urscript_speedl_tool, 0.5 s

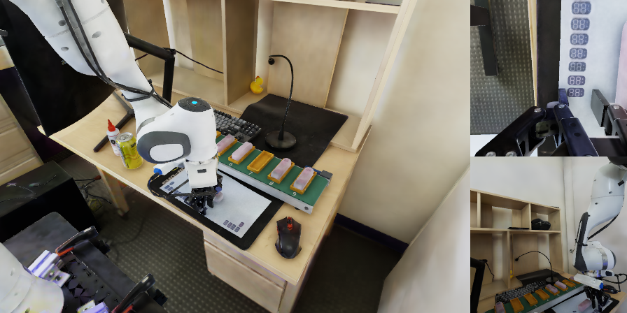R -90 616 503, 0 100 0, 60 1 80, 30. Camera 632, -1 64 77, 100 1 0

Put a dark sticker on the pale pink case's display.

speedl(in_tool([0.000, -0.002, -0.013, 0.00, 0.00, 0.01]), a=5)
rq_move(255)
